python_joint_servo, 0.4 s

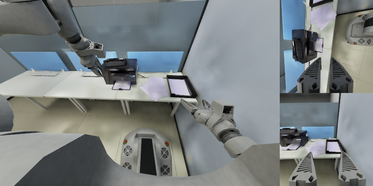R joints -143 5 10 -167 6 -25 7, 221 -268 297, 94 -1 -35, -2 -100 0, 119. L joints -61 84 119 -138 -3 59 -75, 367 326 404, 43 4 -90, -90 -9 -43, 41. Base. Head 3 45. Camera -111 28 687, 71 5 -70, 5 -100 -3
right.servo_j([-2.494, 0.090, 0.168, -2.920, 0.097, -0.430, 0.118])
right.gripper.move(0.119)
left.servo_j([-1.063, 1.468, 2.073, -2.417, -0.051, 1.033, -1.301])
left.gripper.move(0.041)
base.move(0.000, 0.000, 0.000)
head.move(0.055, 0.786)

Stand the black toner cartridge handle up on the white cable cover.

base.move(0.021, 0.000, 0.004)
